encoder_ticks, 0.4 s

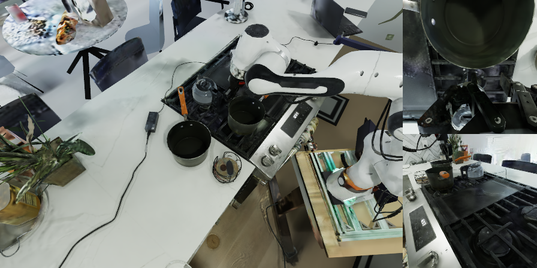R joints 1 12 -35 -96 6 115 7, 563 -340 182, 11 -10 -99, 67 74 0, 43. Camera 724 268 893, -2 -51 -86, -100 5 0
2059,2189,1650,954,2122,3359,2123,43

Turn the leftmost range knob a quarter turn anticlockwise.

2122,1970,1683,710,1956,3447,2286,44
